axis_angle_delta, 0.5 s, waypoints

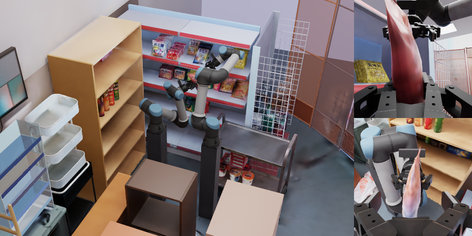R 481 -20 0, -45 66 -60, 82 57 0, 85. L 439 40 -99, 51 -75 42, -83 -56 0, 27. Camera -2856 -1071 2003, 75 30 -59, 37 -93 0

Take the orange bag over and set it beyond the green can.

right position: 0.4 -0.6 0.4; rotation: -0.37 0.64 -0.67 0.1; gripper: 8.5
left gripper: 2.7
